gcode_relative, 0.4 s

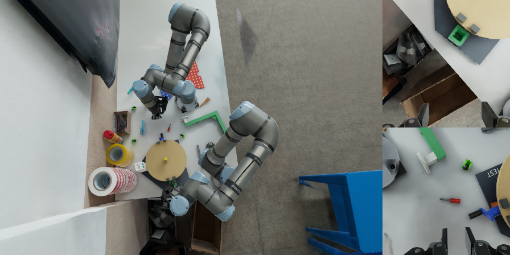R 224 -214 216, -11 19 -98, 50 86 11, 25. L 297 299 272, 0 -1 -100, -87 -50 1, 66. Camera 219 244 1429, -11 -24 -96, -91 42 0

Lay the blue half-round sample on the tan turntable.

T1 G91 G1 X-10.4 Y-21.4 Z-1.4 A0.0 B1.0 C-2.8 S25.1
